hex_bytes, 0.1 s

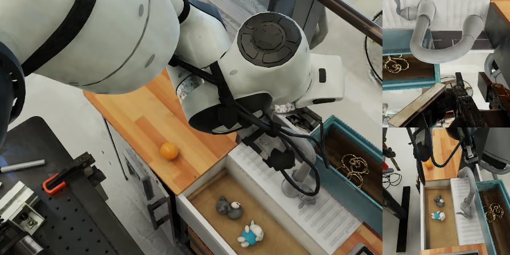R 188 671 407, 29 92 27, -66 -1 75, 26. Camera 1033, 0 87 49, 100 0 0

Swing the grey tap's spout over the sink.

88A81981D7F980C7FCB34
